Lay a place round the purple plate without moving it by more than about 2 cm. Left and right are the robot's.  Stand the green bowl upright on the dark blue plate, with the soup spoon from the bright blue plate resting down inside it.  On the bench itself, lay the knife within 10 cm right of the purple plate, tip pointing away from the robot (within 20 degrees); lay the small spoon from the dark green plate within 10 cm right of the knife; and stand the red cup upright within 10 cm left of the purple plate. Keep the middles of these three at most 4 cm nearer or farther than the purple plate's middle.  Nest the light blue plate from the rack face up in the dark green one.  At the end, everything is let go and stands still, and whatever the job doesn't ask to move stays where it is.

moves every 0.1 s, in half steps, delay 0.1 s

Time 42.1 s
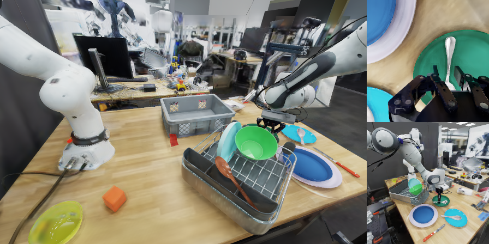C533 R617627415501600498411502546036e628488324

R494516528
R495514526
R497514521
R499514513502500501464
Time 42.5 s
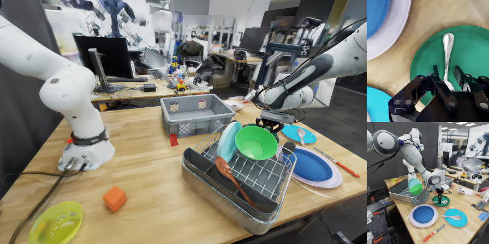C533 R616627417500600499411500546036e628490324

R498510505500500500464
R497506503500500500468
R497498497500500500477
R501498494498500499486
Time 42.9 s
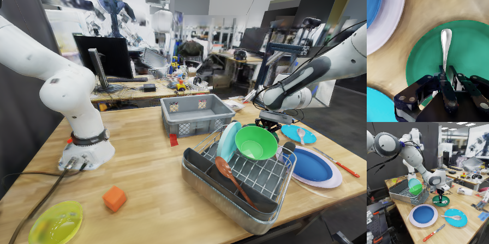C533 R616628419500600500411500545006e628492325

R501498492498500499494
R501498492498500499495
R501498492498500499495
R501498492
R501498492
R501498492
R501498492
R501472492
R501446492
R501422492
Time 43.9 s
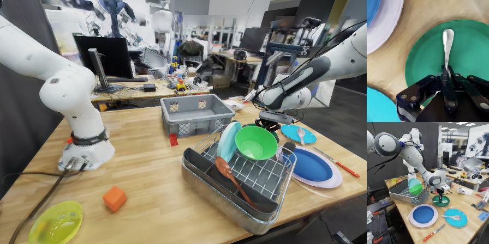C533 R615628419500600501411499545005e629491325

R502400490
R505416485
R508438482
R512464479
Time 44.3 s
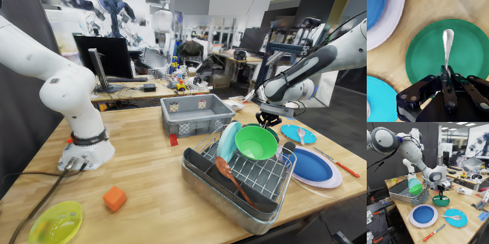C533 R614618421498600501411498546005e629487323

R512482479
R513488482
R512486483
R509484489
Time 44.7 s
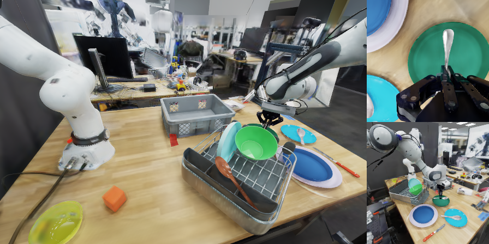C533 R615617419499600500411499546005e629484322

R506484492
R502488495
R500494496
hold
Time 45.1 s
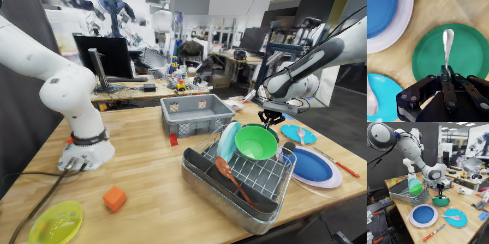C533 R616615418500600500411500545005e629482321

R500504500
R501506503
R500504504
R500504504
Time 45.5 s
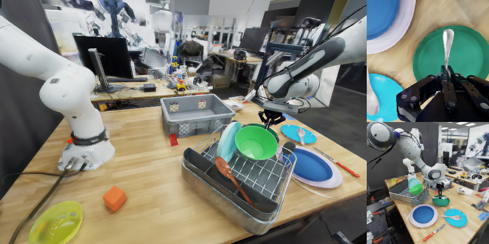C533 R616615418500600499411500545005e629482321

R499504506
R499504506
R499504506
R499504506
R499504506
R499504506
R499504506
R499504506
R500502504
R498502504
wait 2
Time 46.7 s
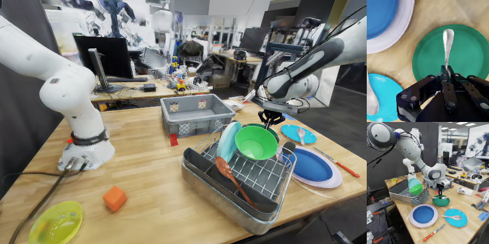C533 R616615418500600500411500545005e629483321

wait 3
R524498487500494500495
R547496475500488500495
R570494462500482500495
R586490451501476503495
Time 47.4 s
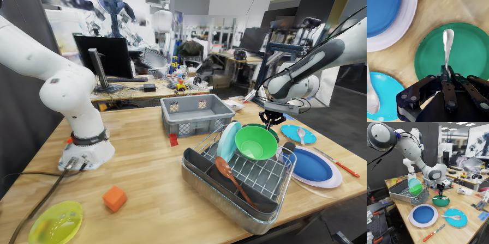C533 R620617418501600499410501543005e631482322

R590482442501474503495
R587476434500472504495
R580472431500470504495
R574472428500470504495
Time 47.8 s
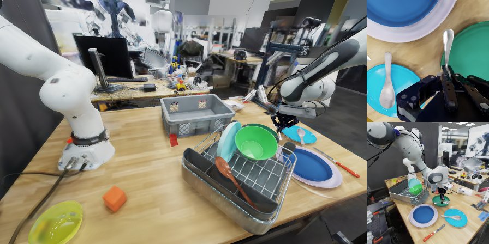C533 R635617412502600499405502532005e636478321

R549474441502476505495
R549476441502478505495
R552476440502476505495
R564476437503472503495
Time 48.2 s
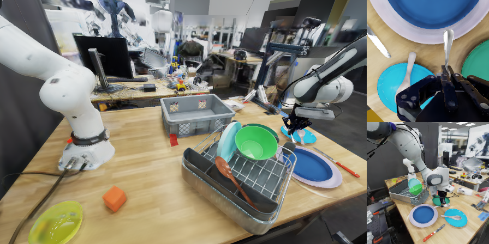C533 R646616407502600499403502522005e642473319

R548478447503478503495
R554476445503478503495
R554476443502476505495
R565476439502472505495
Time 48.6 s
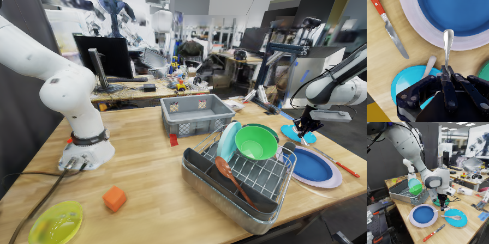C533 R656615401502600499401502513005e647470317

R548478447503478503495
R553478447503478503495
R554478445503476503495
R561476442503472503495
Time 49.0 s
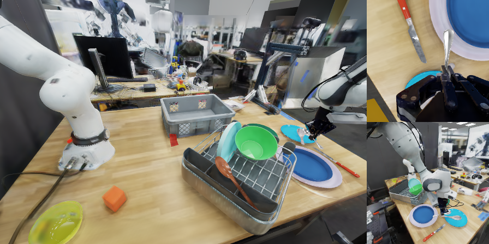C533 R666615396501600498400501503005e653467315

R547478451503478503495
R551476451503476503495
R552476449503474503495
R562476445505472502495
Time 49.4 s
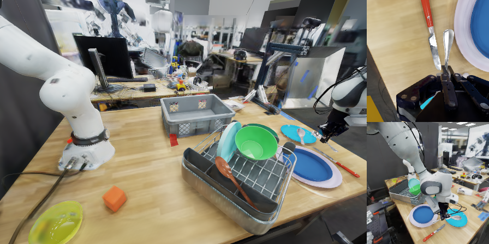C533 R677614390501600498400501493005e658465313

R546478453505478502495
R549482450504476502495
R552486449503472503495
R559490448503468503495
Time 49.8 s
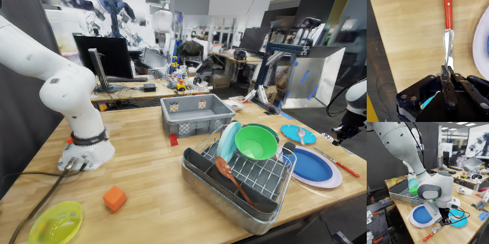C533 R687613385501600498401501483005e664463311

R552514453505476502495
R537530462505482502495
R517542473505488502495
R501544483504490502495
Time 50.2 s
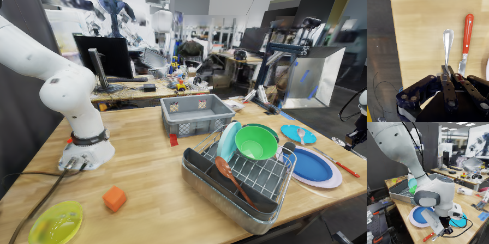C533 R696616379501600498403500475005e669464310

R495544491504492502495
R493538497504494502495
R493532501504494502495
R496526505504496502495
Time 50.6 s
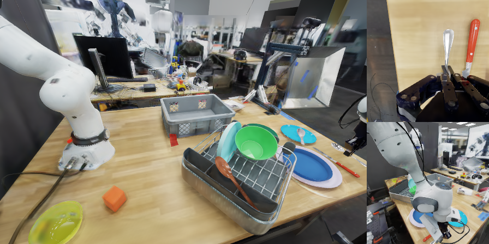C533 R696623377500600497404500474005e671467312

R497516507506496501495
R497516507506496501495
R497516507506496501495
R496518505504496502495
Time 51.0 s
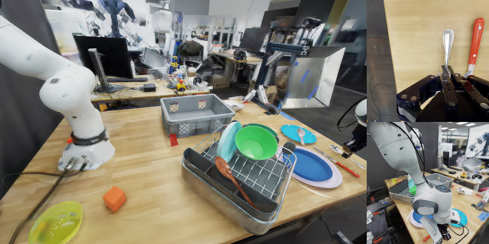C533 R696625377501600498404500474005e671469314

R496520505504496502495
R496514505504496502495
R496510505504496502495
R496504505504496502495
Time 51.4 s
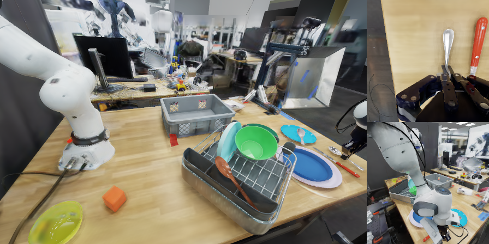C533 R696628377501600497404500473005e671471314

R496500505505496502495
R496498505505496502495
R496498505505496502495
hold
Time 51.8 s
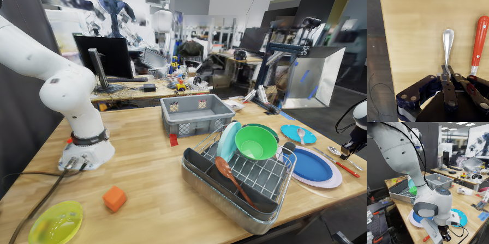C533 R696628378500600499404500473005e672471315

hold
R497500497
R495500496
R495500496
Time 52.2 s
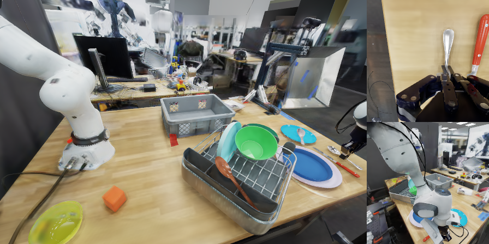C533 R696628378500600500404500472005e673471314

R497500497
hold
hold
hold
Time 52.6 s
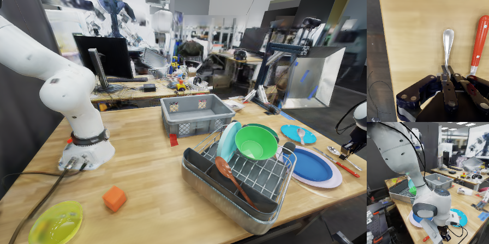C533 R695628378499600500404499472005e673471314

hold
hold
hold
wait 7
R500496500499500497531
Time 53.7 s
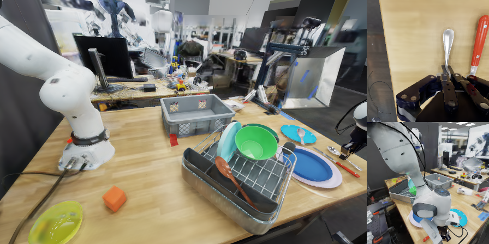C533 R695628378499600500404499472005e673471314

R500496500499500497531
R500498500499500497528
R501498498498500499519
R501500498498500499511
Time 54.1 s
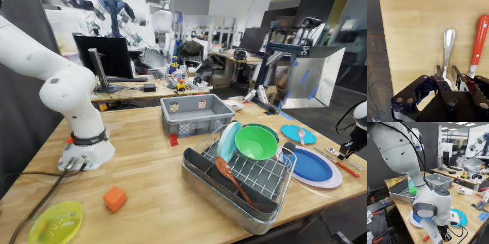C533 R695628378500600500404500471033e672471314

hold
hold
hold
hold
